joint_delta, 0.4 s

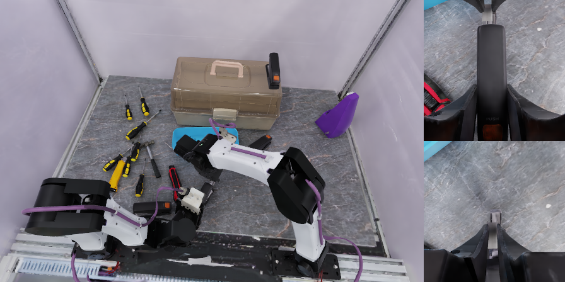R joints 56 115 87 -57 32 81, 261 -10 68, 46 -23 -86, -44 -90 0, 11. L joints -84 91 16 43 -54 -26, 158 33 48, 86 -40 -32, -43 -90 -1, 29. Camera -127 -19 854, 55 3 -83, 7 -100 1

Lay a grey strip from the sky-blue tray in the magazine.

R501513499496504500489 L500500500500500500471
